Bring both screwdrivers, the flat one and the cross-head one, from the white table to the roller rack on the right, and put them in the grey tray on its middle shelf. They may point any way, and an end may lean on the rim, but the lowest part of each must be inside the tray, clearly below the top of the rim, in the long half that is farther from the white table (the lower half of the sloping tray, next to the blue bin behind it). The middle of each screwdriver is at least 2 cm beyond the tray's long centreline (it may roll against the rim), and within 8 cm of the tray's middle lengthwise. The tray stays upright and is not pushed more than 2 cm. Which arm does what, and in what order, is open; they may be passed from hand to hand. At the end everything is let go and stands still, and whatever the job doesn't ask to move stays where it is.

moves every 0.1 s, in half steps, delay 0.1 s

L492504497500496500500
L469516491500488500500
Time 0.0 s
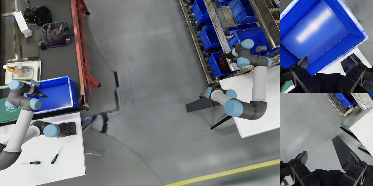C578 R703806392502600500588499452085 L284809309498600497588500453085

L437534477500476500500
L404552457500464500500
L383566435500452500500
L371576413500444500500
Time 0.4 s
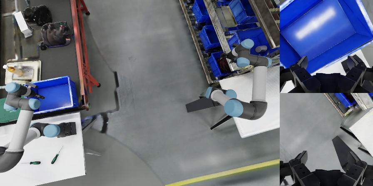C578 R703806392502600500588499452085 L269816303499600497596501472085

L368582392500438498500
L374586373500436498500
L389588357500434500500
L410586349500436500500
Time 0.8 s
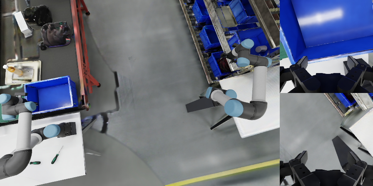C578 R703806392502600500588499452085 L246832282500600498599500512085

L433580348500440500500
L453572358502446500500
L472560378500454500500
L486546404500466500500
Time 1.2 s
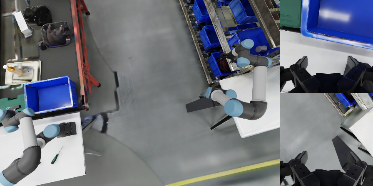C578 R703806392502600500588499452085 L236845256500600499589500545085

L496530440500480498500
L501516472500490500500
L503506492
L503504496
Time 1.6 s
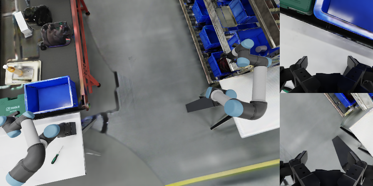C578 R703806392502600500588499452085 L235848249500600499584500554085

L503504496
L503504496
L503504496
L503502496
hold
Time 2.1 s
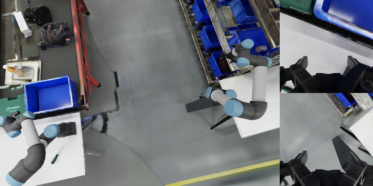C578 R703806392502600500588499452085 L235848249501600499584500554085

hold
L496502497
L486504489500494500500
L470508477500488500500
L454512462500480500500
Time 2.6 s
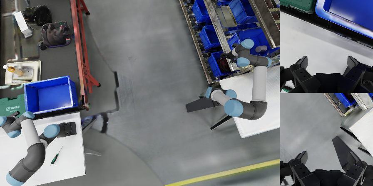C578 R703806392502600500588499452085 L234849247501600498583500555085

L440516445500474500500
L429522427502468500500
L423528406502462500500
L421538383502460500500
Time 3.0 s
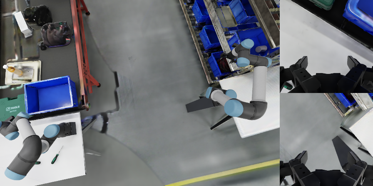C578 R703806392502600500588499452085 L223852236501600499573500569085

L426546362500456500500
L436554341500456500500
L451560325500454502500
L470568310500454502500
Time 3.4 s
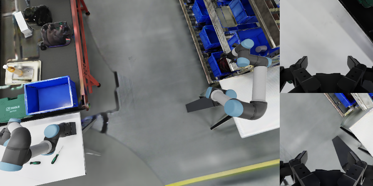C578 R703806392502600500588499452085 L210863206501600500548500588085

L491574304500454502500
L514578301500454500500
L535580309500458500500
L553578322500460500500
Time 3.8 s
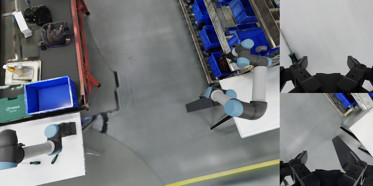C578 R703806392502600500588499452085 L211877171501600500521500598085

L564574342500464502500
L566566365500468502500
L561556391500476502500
L550542421500482500500
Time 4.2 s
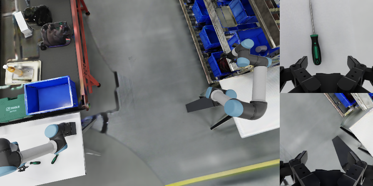C578 R703806392502600500588499452085 L223889145500600500500500600085

L530526452500490500500
L512512478
L501504492
hold
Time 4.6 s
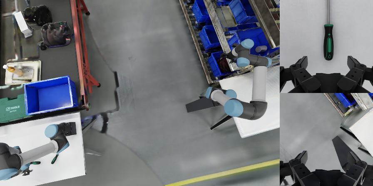C578 R703806392502600500588499452085 L227893139500600500496500600085

hold
hold
L490510500500500500477
L482518501500500500477
L477524502500500500478
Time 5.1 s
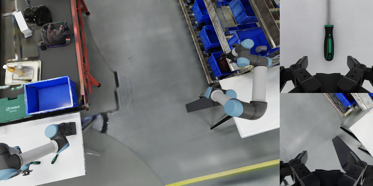C578 R703806392502600500588499452085 L227894139500600500496500600077

L477524502500500500493
L475524504
L473524503
L475524504
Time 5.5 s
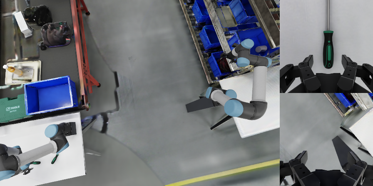C578 R703806392502600500588499452085 L223898140500600500496500600062

L483516503
L483516503500500500486
L480518501500500500486
L476526500500500500487
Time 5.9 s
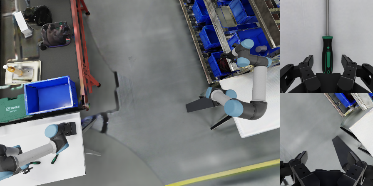C578 R703806392502600500588499452085 L219902140501600500496500600049

L476526500
L478526500
L476526500
L482520501
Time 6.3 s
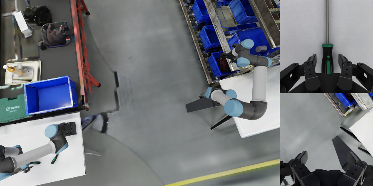C578 R703806392502600500588499452085 L216907140501600500496500600048

L488514500500500502492
L496510501500500502492
L498506502500502500487
L500502502500502498495
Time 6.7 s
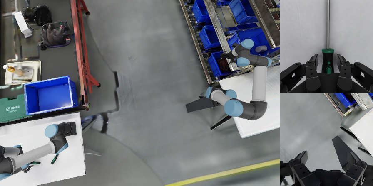C578 R703806392502600500588499452085 L214909140500600500496500600040

L500498502500500500490
L498496500500500500495
L496494499500500500490
L496490499500500500495
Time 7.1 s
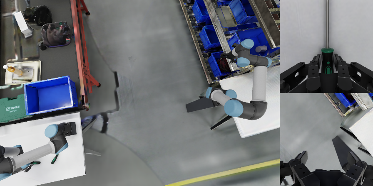C578 R703806392502600500588499452085 L214909140501600500496500600030

L496488499500500502489
L498488500500500502494
L498486500500500500475
L498484500500500500477
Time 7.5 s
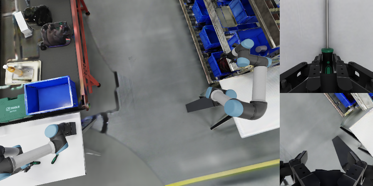C578 R703806392502600500588499452085 L214908140501600500496500600024

L498474500500500500477
L496468499500500502477
L498462500
L498462500
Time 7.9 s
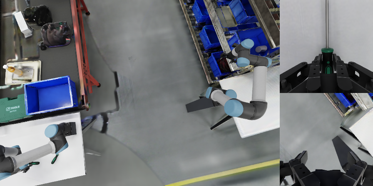C578 R703806392502600500588499452085 L214904140501600500496500600024

L500462500
L498462500
L498474500
L498484500
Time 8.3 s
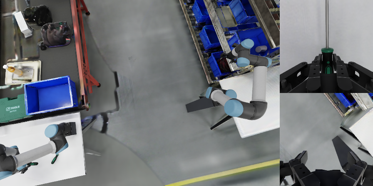C578 R703806392502600500588499452085 L214898140500600500496500600024

L498494500
L498494500
L498496500
L498496500
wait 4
L505498497500498500490
L514496488498490500490
L533494473496480499490
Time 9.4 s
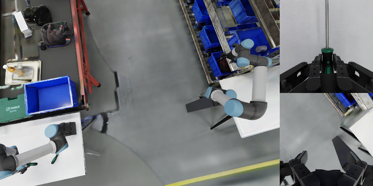C578 R703806392502600500588499452085 L214897140500600500495500600023

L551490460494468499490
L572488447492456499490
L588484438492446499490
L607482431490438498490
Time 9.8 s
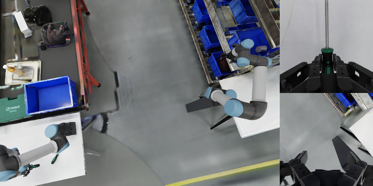C578 R703806392502600500588499452085 L224895132501600497474504596023

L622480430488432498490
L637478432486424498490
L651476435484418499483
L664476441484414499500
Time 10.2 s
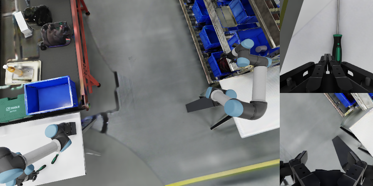C578 R703806392502600500588499452085 L247891120505599490435510575002

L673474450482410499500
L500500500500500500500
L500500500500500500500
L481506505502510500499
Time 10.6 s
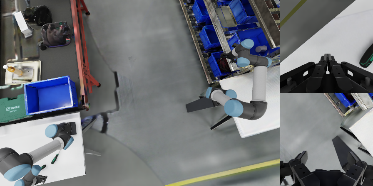C578 R703806392502600500588499452085 L264888114509599486415514550002

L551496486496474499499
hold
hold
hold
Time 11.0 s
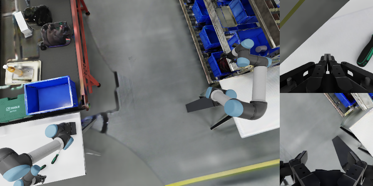C578 R703806392502600500588499452085 L266888113509599486413514547002

hold
L489506506502506500540
L480512511504510501540
L471514513504512501540
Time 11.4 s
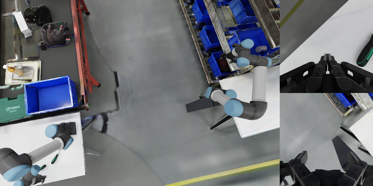C578 R703806392502600500588499452085 L264889114508599487414514550015

L473516514504512501540
L471514513506512501534
L478512510504510501521
L476512510504510501508
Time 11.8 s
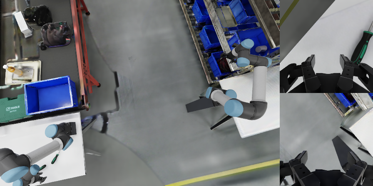C578 R703806392502600500588499452085 L260891116507599489418512556062

L476514512504510503500
L471516515506512503500
L471514515506512503500
L471514515506514501500
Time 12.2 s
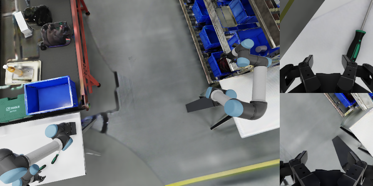C578 R703806392502600500588499452085 L255893118505599491422509561062

L478512510504510501500
L476512510504510501500
L474514512504510501500
L469516513506512501500
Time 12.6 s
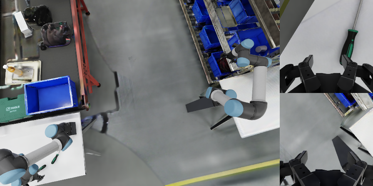C578 R703806392502600500588499452085 L252895120504600493425507566062

L471516513506512501500
L471514513506512503500
L478512512504510503500
L476512512504510501500
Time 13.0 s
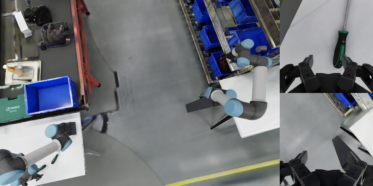C578 R703806392502600500588499452085 L246897123502600496431504572062

L474512512504512501500
L469514513504512501500
L471516513504512503500
L471516513506512501500
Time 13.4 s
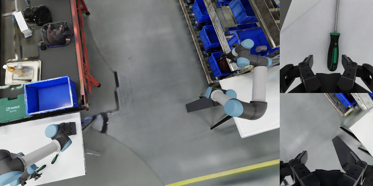C578 R703806392502600500588499452085 L242899125501600498435502576062

L478512512504510501500
L481516503502506500486
L483522493500502500486
L482528487502500500487
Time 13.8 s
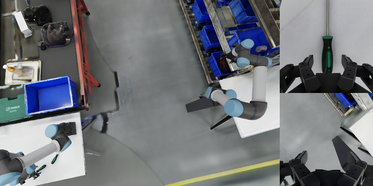C578 R703806392502600500588499452085 L238902125500600500439500579049

L482528487
L482528489
L484528489
L486522489
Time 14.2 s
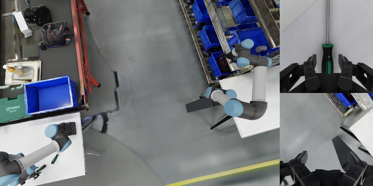C578 R703806392502600500588499452085 L235906123500600500439500579048

L491518494500500500492
L496514499500500500492
L500508502500500500487
L500504502500500500494
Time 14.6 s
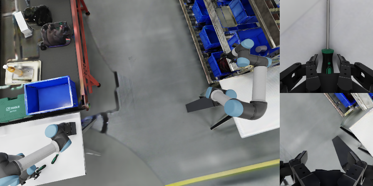C578 R703806392502600500588499452085 L234909122500600500439500579041

L500500502500500500490
L500498500500500500495
L500496502500502500490
L500494500500502500495
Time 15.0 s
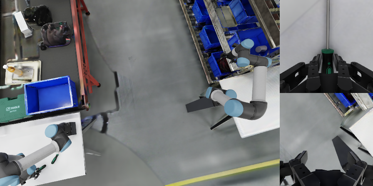C578 R703806392502600500588499452085 L234909122500600500439500579030

L500490500500500500489
L500490500500500500494
L498486500500500500475
L498486500500500500477
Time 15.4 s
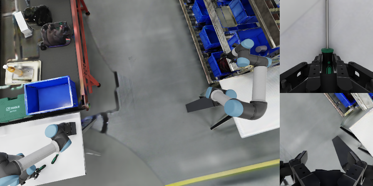C578 R703806392502600500588499452085 L234908122500600501439500579024

L498476500500500500477
L498470500498500500477
L498464500
L498464500
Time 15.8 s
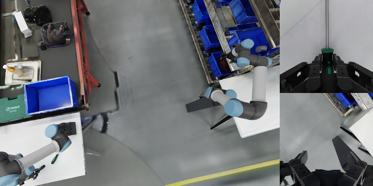C578 R703806392502600500588499452085 L234904122501600500439500579023

L498464500
L498464500
L498474500
L496486499
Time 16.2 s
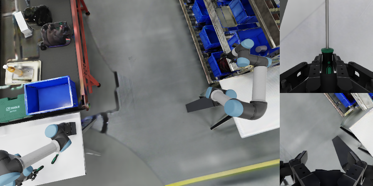C578 R703806392502600500588499452085 L234898122501600500439500579023

L496496499
L496496499
L498496498
L498496498
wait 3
L505498497500496500490
L523496486498488500490
L550492470496472499490
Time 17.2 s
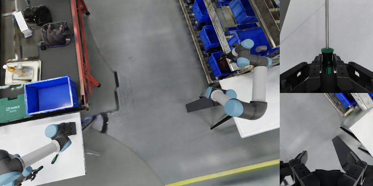C578 R703806392502600500588499452085 L234897122501600500438501578023

L581488453492458499490
L609484444490444496490
L634480438489434496490
L657476438487422496490
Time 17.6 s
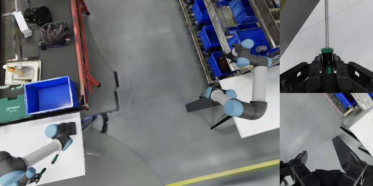C578 R703806392502600500588499452085 L249895113503600495419505558023

L678474443483414495490
L695472452481406495490
L709470463481402495490
L717468478480400497490
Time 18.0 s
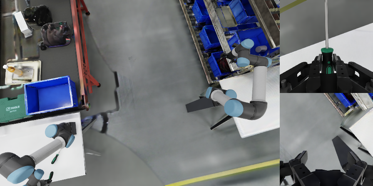C578 R703806392502600500588499452085 L282889103511599488401511506023

L724468496478400496490
L723468514476400496490
L716466529475400494490
L705466545477404494490
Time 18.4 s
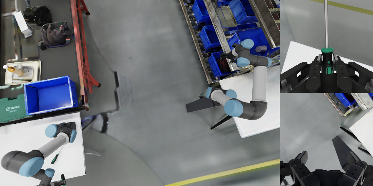C578 R703806392502600500588499452085 L326882103524596484422509438023

L691468557477410494490
L674472564479418494490
L651474566479426492490
L627478566481436493490
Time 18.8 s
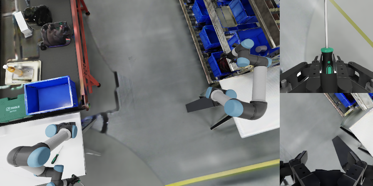C578 R703806392502600500588499452085 L355877112534593486460501408023

L601482560485448495490
L575486547489462496490
L546492530494476497490
L520498516496490497490
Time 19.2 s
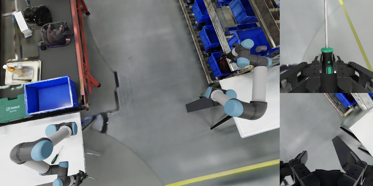C578 R703806392502600500588499452085 L374874122542590490492493401023

L507502507
L501502504
L501502504
hold
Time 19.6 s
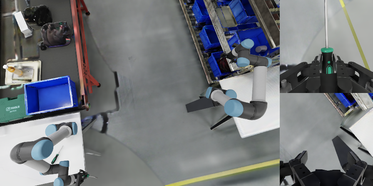C578 R703806392502600500588499452085 L374874122542590490493492401023

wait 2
L511500504500496500490
L539496509496484499490
L580490518490464496490
L624486531483446493490
L662482550477430490490
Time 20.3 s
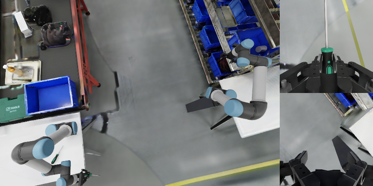C578 R703806392502600500588499452085 L386872125546589493511486402023

L694478576474418487490
L715474608470406483490
L729470643469398478490
L731470678468394474490
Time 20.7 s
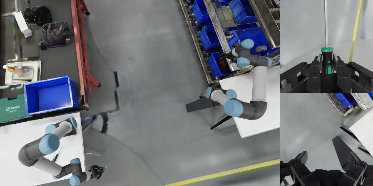C578 R703806392502600500588499452085 L419868140554584503553469421024

L726468711466392472490
L708470743467392468490
L627482662479432478490
L610482673482434477490
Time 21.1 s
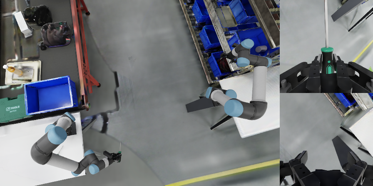C578 R703806392502600500588499452085 L458861178559577525580445477024

L607478705480428472490
L591482682484436477490
L569486678486442477490
L559484691486440475490
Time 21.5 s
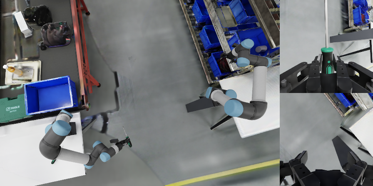C578 R703806392502600500588499452085 L475857211557571541572433516024

L565480747483424467490
L540484708489438472490
L524490658494454479490
L512494597496472487490
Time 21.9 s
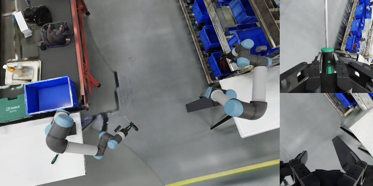C578 R703806392502600500588499452085 L484853251549565558545424548024

L505500541499488494490
L502504511
L502506500
L500506500
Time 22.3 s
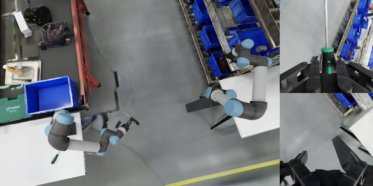C578 R703806392502600500588499452085 L485853256548564560540423550024

L500506500
L500506500
hold
hold
